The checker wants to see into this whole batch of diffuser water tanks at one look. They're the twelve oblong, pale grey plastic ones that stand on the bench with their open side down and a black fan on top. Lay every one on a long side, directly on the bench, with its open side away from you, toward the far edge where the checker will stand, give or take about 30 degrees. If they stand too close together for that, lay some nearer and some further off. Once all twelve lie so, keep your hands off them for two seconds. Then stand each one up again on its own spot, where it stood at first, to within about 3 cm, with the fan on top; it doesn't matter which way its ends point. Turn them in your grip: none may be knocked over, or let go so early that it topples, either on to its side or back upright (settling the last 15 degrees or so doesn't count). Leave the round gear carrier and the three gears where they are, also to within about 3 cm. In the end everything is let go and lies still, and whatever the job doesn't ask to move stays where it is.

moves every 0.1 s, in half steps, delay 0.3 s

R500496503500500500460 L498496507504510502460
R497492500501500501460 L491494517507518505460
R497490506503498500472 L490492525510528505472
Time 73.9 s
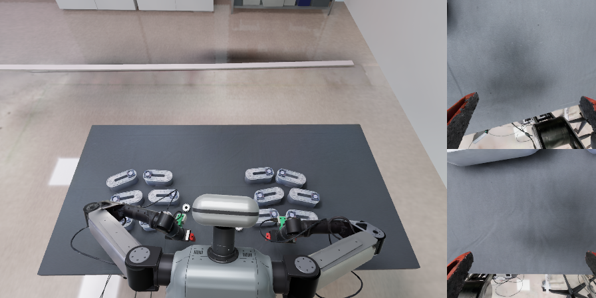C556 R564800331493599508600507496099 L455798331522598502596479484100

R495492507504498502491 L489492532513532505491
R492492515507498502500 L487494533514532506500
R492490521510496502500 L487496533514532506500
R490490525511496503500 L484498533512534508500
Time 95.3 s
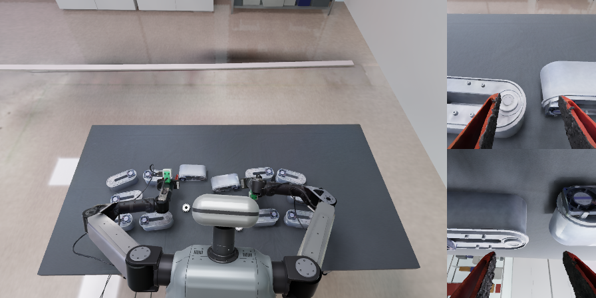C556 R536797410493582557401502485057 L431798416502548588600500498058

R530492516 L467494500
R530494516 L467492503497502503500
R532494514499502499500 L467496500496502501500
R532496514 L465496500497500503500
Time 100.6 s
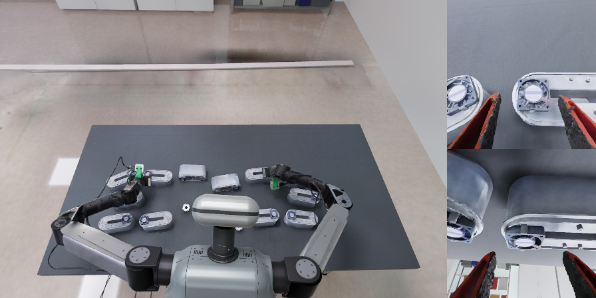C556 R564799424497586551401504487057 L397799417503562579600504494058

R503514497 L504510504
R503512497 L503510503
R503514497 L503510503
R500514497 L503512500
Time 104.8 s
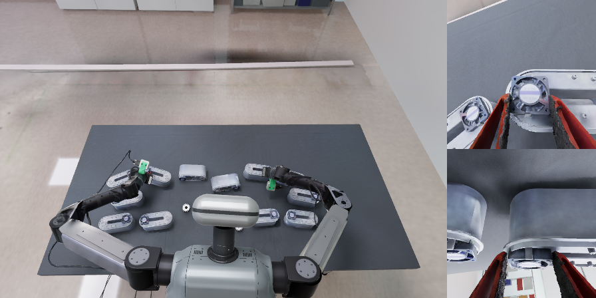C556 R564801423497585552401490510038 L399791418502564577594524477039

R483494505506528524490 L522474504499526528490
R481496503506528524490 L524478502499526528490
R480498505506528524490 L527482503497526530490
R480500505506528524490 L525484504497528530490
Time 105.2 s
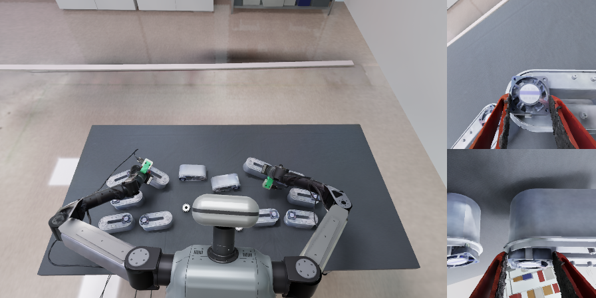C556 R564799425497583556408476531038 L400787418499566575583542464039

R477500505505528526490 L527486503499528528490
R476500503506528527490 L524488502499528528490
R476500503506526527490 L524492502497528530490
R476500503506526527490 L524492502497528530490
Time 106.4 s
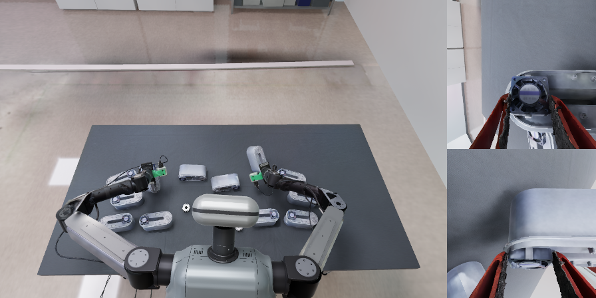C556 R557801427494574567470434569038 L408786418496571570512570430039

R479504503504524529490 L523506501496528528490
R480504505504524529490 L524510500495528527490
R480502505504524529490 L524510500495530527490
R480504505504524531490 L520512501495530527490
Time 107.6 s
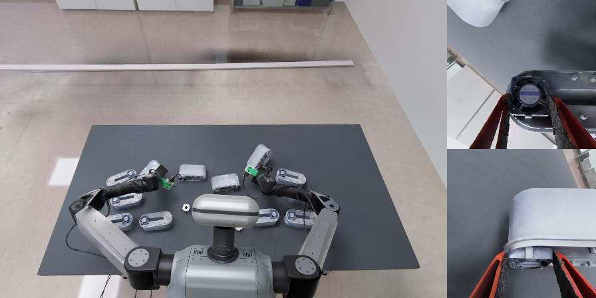C556 R549804429491563577553438558038 L417793418494576565432545442039

R480508505503520533490 L520524504496530525490
R487504504503512519490 L515514502498518515490
R487504504504508516490 L513514502498514513490
R487504504503512521490 L513514502498518515490
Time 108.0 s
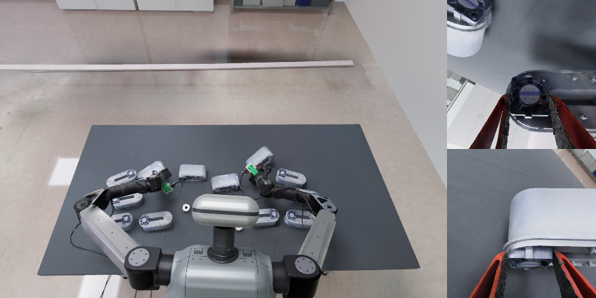C556 R546806429490560580575452545038 L420798418493577563414527457039

R487504504502512520490 L513516502498518515490
R487504504502510520490 L513516502498516513490
R487502504502510520490 L510516502497514511490
R490502504502510517490 L510514502498514510490
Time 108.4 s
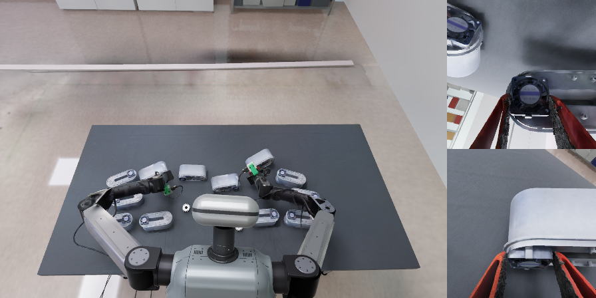C556 R545807430489557582585463537038 L421801418492578563407517467039

R490502504502508514490 L510510502500512508490
R488502505502508514490 L510510502500510506490
R490502504502506514490 L510510502500508506490
R490502504502506511490 L508508503500506506490
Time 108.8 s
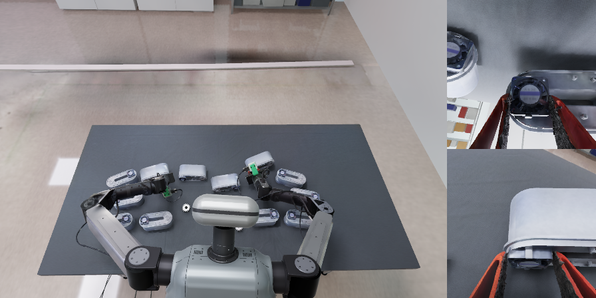C556 R544809430489555583592475530038 L422805418491579561404509475039

R491502502502506511490 L508506503501506504490
R490500504501504510490 L508506503501508504490
R491500502502504509490 L506506503500506503490
R493498504503502506490 L506502503500504503490
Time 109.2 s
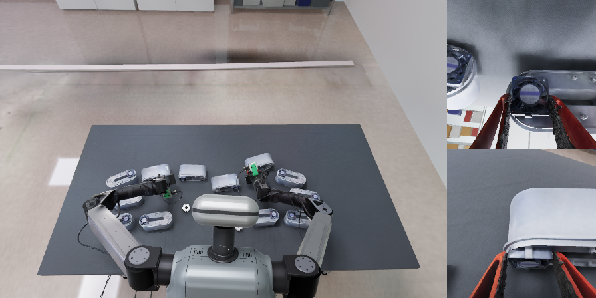C556 R543810430488554584596483524038 L423807418491579561402505479039

R493500504503502506490 L507502502
R493500504501504507490 L507502502501504501490
R491500502501502507490 L506504503
R491500502502502509490 L506504503501504501490
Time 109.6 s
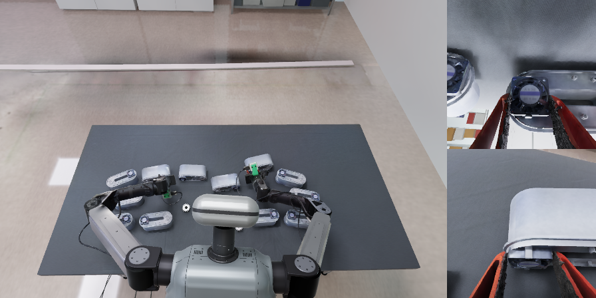C556 R542810430488552584597488521038 L423809418491579561402503482039

R493502504502504509490 L507504502
R496502504501504507490 L507502502501504501490
R491502502501502507490 L506502503
R493500504504502507490 L507502505501504501490
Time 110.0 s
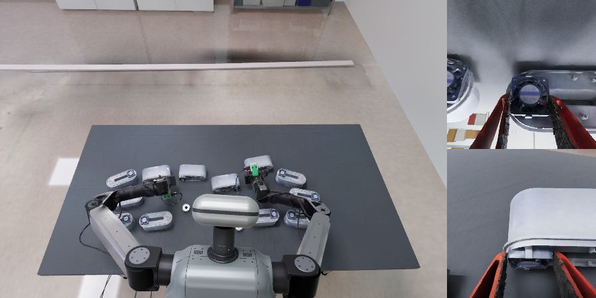C556 R541811430488552585598494518038 L423810418491579560402502483039

R493500504504502507490 L507504505
R494500503 L507502502
R494498503 L507498502
R494496503 L506496503
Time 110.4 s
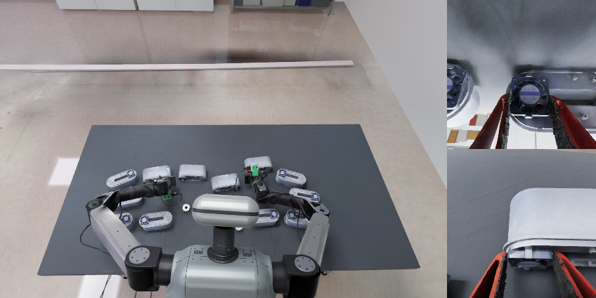C556 R541812431488550586599498515038 L423812418491579561401501484039

R494496503 L506496503
R494496503 L506496500
R496496501 L506498500
hold
hold
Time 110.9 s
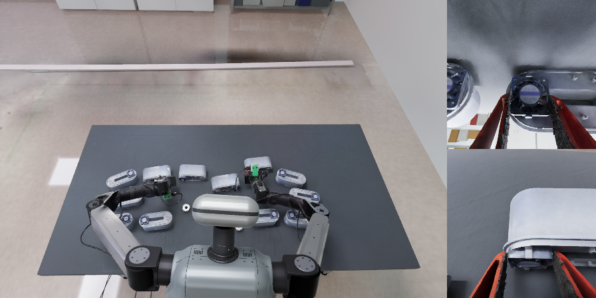C556 R541812431487550586599499515038 L423812418491579561401501484039

hold
hold
R500500500500500500521 L500500500499502501520
R501500501499500501521 L500500500499502501520
R501500501499500501518 L500500500500500500518
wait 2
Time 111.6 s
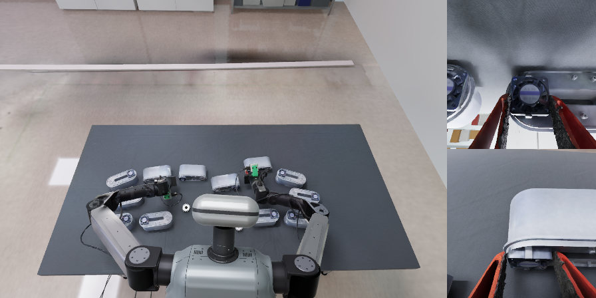C556 R540812431487550586599499515047 L424812418491579561401500486047

hold
hold
R502486487 L502486487
R504472475 L505472473
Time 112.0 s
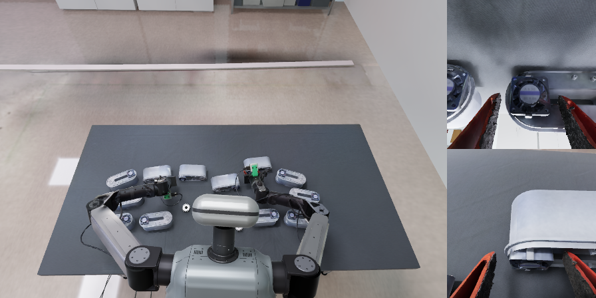C556 R540812431487550586599500516057 L424812418491579561401500486057

R505468479500496492500 L501470480
R520476492499494482500 L487476495500498500500
R524478500500490473500 L477478502497496500500
R524478500499484469500 L473476503497494500500
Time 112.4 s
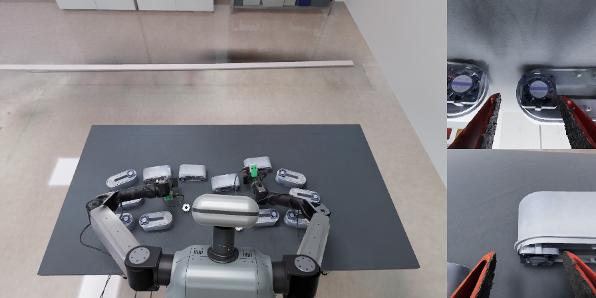C556 R538809428485550585599500517057 L427809416493579562401501488057

R527480500497482467500 L470476503497494500500
R530480500497484467500 L470480503497494500500
R523484501500492479500 L477486502
R518486499500488479500 L477486502499496499500
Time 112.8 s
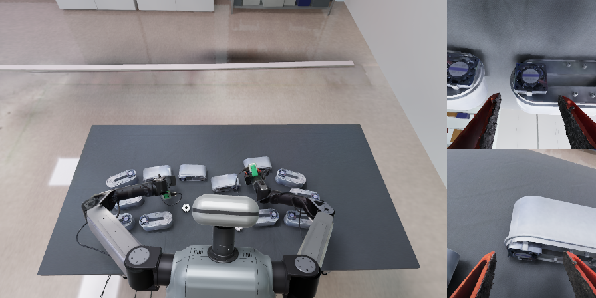C556 R542806427487554583595481526057 L424805416492580560401501485057

R521488497497482470500 L473488500496496498500
R527486497496482466500 L467486503
R530484500497482464500 L467486503497494500500
R527486500497480467500 L467488503496494498500
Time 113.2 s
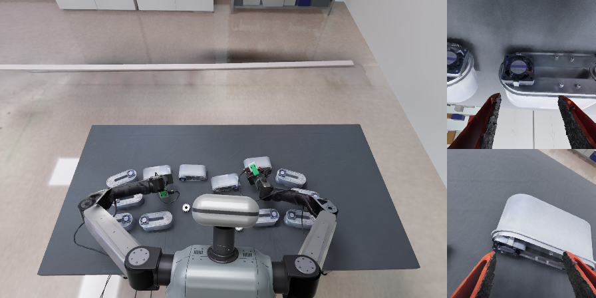C556 R545804427489557581586464536057 L420802416491581558402502482057

R526486498496480469500 L466488504496494498500
R528488498494480467500 L464490505497494500500
R527486500496478466500 L466492504497494500500
R527488500496478469500 L467492503496494498500
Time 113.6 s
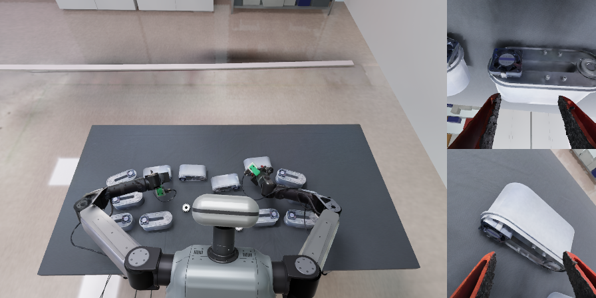C556 R550802426492562578569446549057 L416800416491582556402503480057

R527488497496478469500 L466492504496494498500
R527490497496478469500 L464492503499494499500
R527490497496478469500 L464492503497494500500
R527492497493478469500 L463494501496494498500
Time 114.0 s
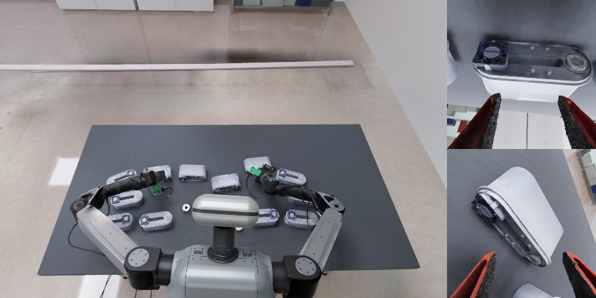C556 R554800426495566575545435561057 L411799417490584553403503477057

R527492497493476469500 L466494504496492498500
R527490500494476470500 L464496503496492498500
R530492500493476471500 L466496504497494500500
R530492497493476471500 L464496503497494500500
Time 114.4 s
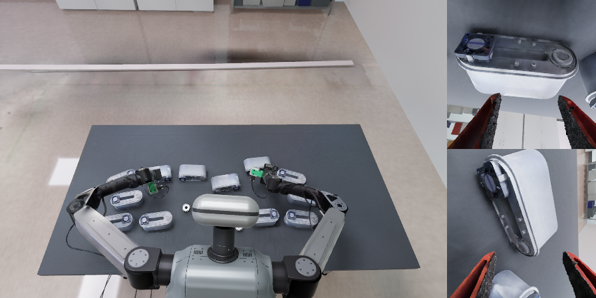C556 R559799425498570571518430569057 L406798417490585551403504474057

R530492497493476471500 L464496503496494498500
R531494499493476471500 L464496503496494498500
R528494498493476471500 L464496503497492500500
R531494499493476471500 L466496501497492500500
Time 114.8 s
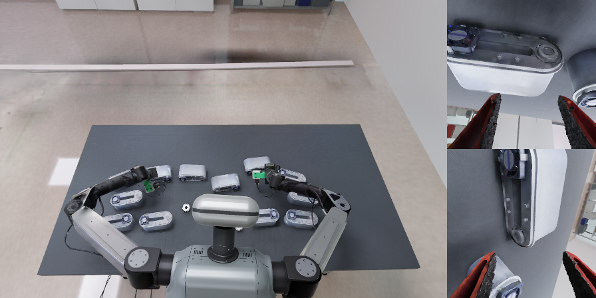C556 R562798424499574567489433574057 L400798418489587548404504471057

R528496498493476471500 L467498503496494498500
R531496499491474473500 L466498504496494498500
R528496498490474474500 L464498503497494500500
R531496499491474473500 L466498501497494500500
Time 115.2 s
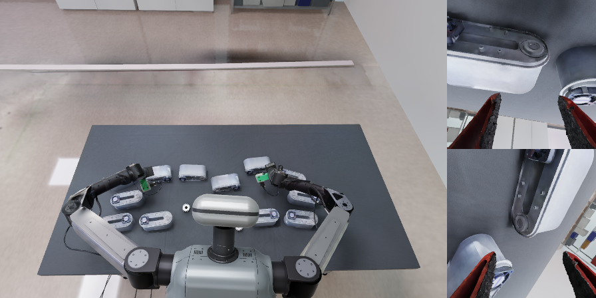C556 R567797424502577563462442572057 L395797418488588546406504467057

R530494500493474474500 L469500501497494497500
R521498500495486486500 L477498502
R521498500494488487500 L476498500497494500500
R520500498492482483500 L476498500
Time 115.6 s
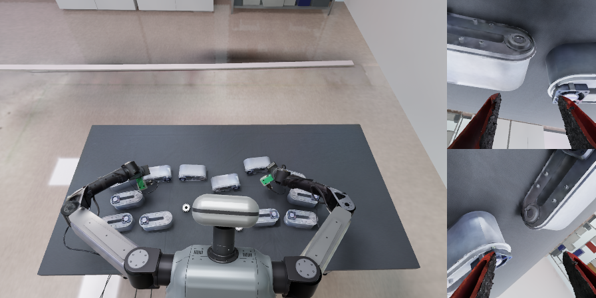C556 R571797423505580559437456565057 L390797419487589543407504465057

R521498500494484484500 L477500502
R520498498495486486500 L479500500497496500500
R520500498495484486500 L479500500497494500500
R520500498494486487500 L480498502
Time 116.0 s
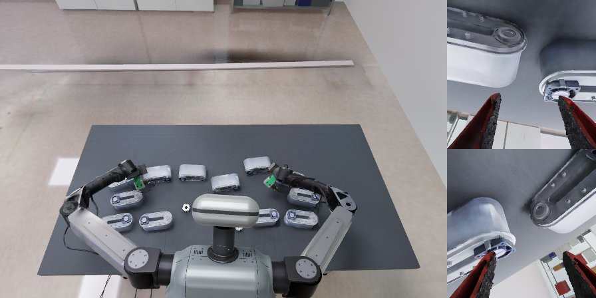C556 R574797423507582556426467558057 L387797420487590542407504462057

R517500498495488488500 L484500501499498499500
R516498499496490490500 L485500498
R514500498496490490500 L483500499497496500500
R514500498496490490500 L483500499
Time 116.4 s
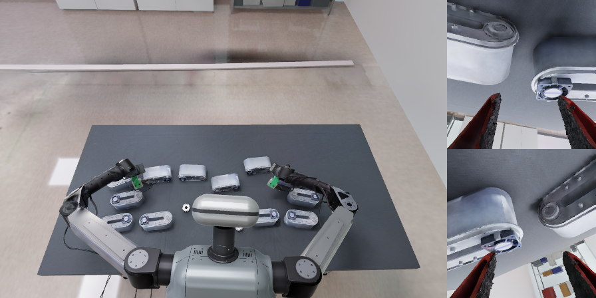C556 R576797423508584554417476550057 L384797420486591540408504461057

R513502499495492491500 L486498502
R513500499496492493500 L489498499
R511500501496492493500 L489500499500496500500
R509500498497496494500 L490500498
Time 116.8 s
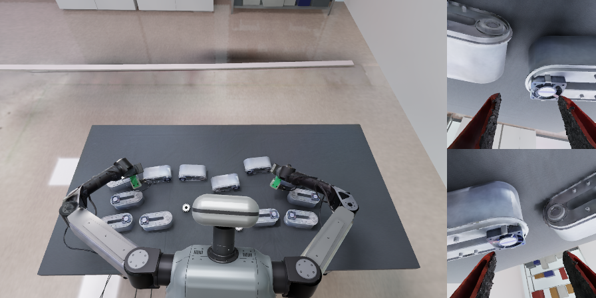C556 R578797422509585552412483544057 L381798420486591539409504459057

R510500499497496494500 L489500499
R508500500497492494500 L489500499497498500500
R510502499497492494500 L486500499
R511502498497492494500 L487500501
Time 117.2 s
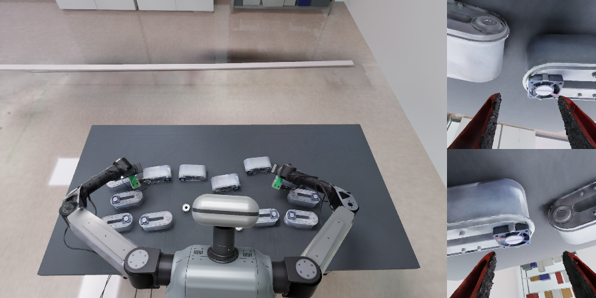C556 R579797422511585551409488540057 L381798420486591539409504459057

R511502498496492493500 L489500499499496499500
R513502499496492493500 L489500499
R510502499496492493500 L489498499
R507502499497496497500 L492498500
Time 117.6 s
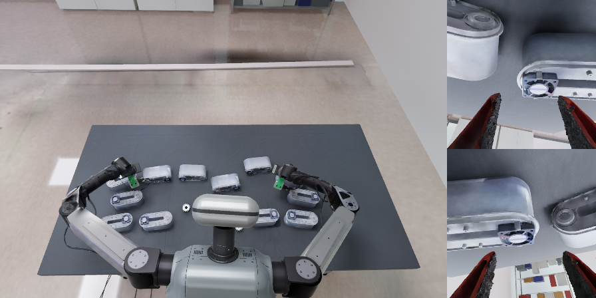C556 R580797422511586550406492534057 L379798420486592538410503457057

R506500500 L494500500
R506500500 L494500500
R506500500 L496500498
R504500499
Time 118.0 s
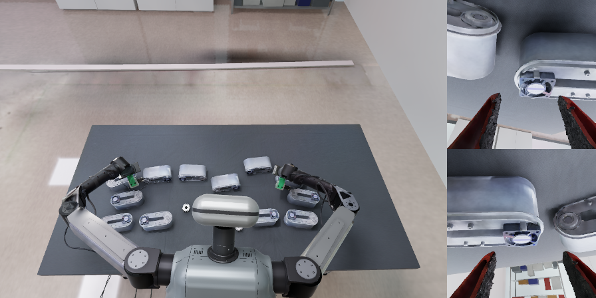C556 R581798422511587549405496530057 L378798420486592537410504457057

R504500499
hold
hold
hold
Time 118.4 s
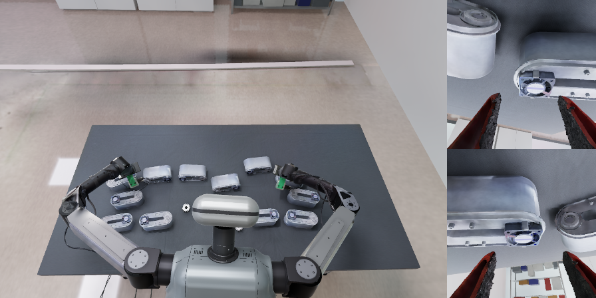C556 R582798422512587549405496530057 L378798420486592537410504457057

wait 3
R500506500 L500504500
R500512500499502499500 L499510499
R501516499 L497512497500498500500
R497518497500502500500 L496512498
R497518497 L497514497
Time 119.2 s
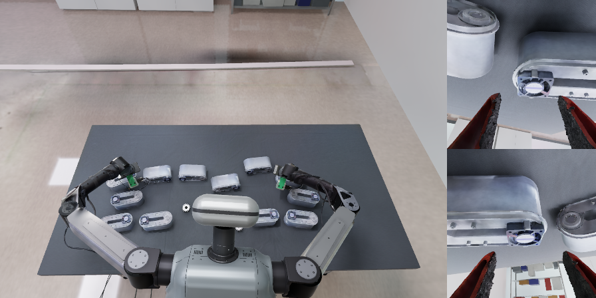C556 R583798422512587549405496531057 L377798420486592537410504456057

R497518497499502499500 L499512499
R496516498 L501510499
R492514500 L500510500
R493514498 L500510500
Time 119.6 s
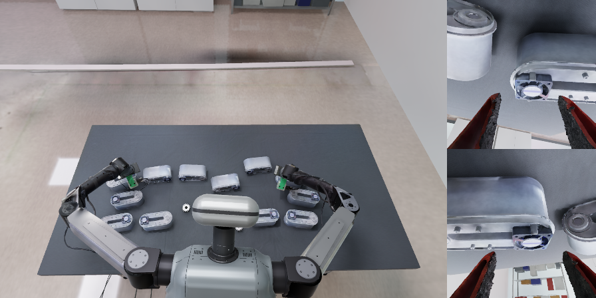C556 R584799422514586548405497532057 L377799420486592537410504456057

R494514497 L500510500499498501500
R494514497 L501510499
R494514497 L501510499
R494514500 L504510499
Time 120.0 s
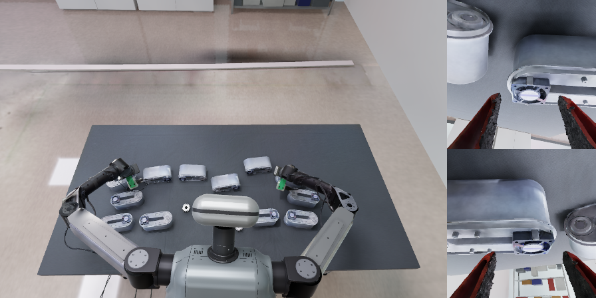C556 R584801422514586548405498532057 L376801420486592537411504455057

R494514500 L503510500
R493514498 L503510500
R493516498500502500500 L503510500
R493516498 L503510500
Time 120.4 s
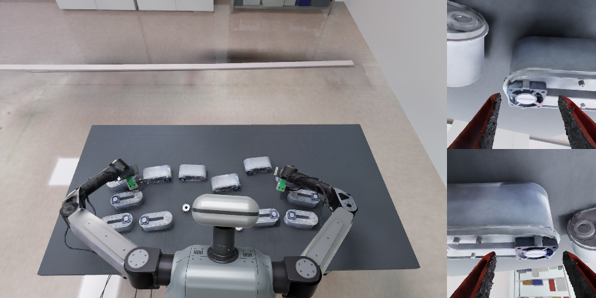C556 R584802422515587548406498533057 L375802419485592536411503455057

R493514498 L503508500
R493510498 L503506500
R496506498 L504504502
R494506500 L504504502
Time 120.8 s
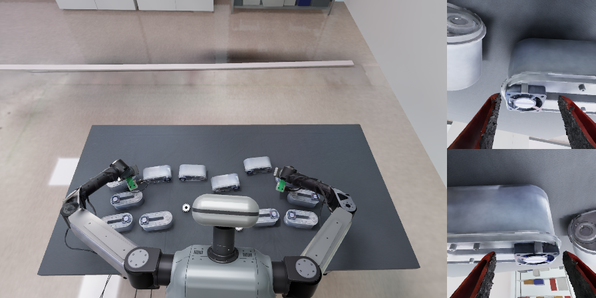C556 R584804422515586548406498534057 L375803419485592536411503455057

R493506498 L504504502
R494504500 L503502500
R497502500
hold
hold
